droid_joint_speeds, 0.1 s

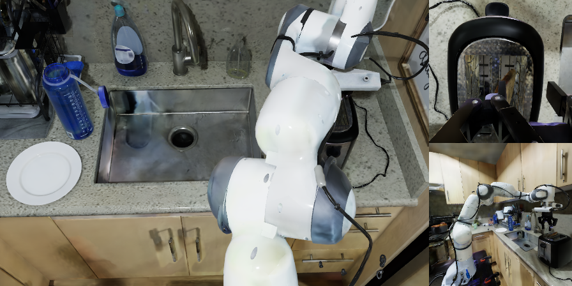R joints 11 27 -40 -84 16 102 -30, 622 -234 251, -4 0 -100, 4 100 0, 48. Camera -66 94 1096, 56 -3 -83, -5 -100 0

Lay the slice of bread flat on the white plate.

[-0.06, 0.08, 0.03, 0.12, 0.06, 0.01, 0.00, 0.44]
